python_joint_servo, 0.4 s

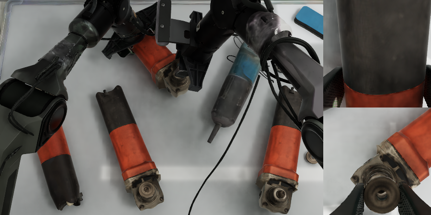R joints 28 121 -103 18 65 -66, 390 -32 141, 2 35 -93, 100 -5 0, 30. L joints -24 141 -120 -6 55 -60, 507 56 51, 23 -23 -95, 57 -76 32, 66. Camera 3 2 886, 37 1 -93, -1 -100 -1
right.servo_j([0.490, 2.105, -1.791, 0.312, 1.134, -1.158])
right.gripper.move(0.030)
left.servo_j([-0.414, 2.465, -2.092, -0.101, 0.953, -1.039])
left.gripper.move(0.066)

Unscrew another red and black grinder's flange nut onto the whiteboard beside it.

right.servo_j([0.447, 2.109, -1.807, 0.325, 1.146, -1.205])
right.gripper.move(0.000)
left.servo_j([-0.410, 2.413, -2.059, -0.102, 0.972, -1.037])
left.gripper.move(0.088)
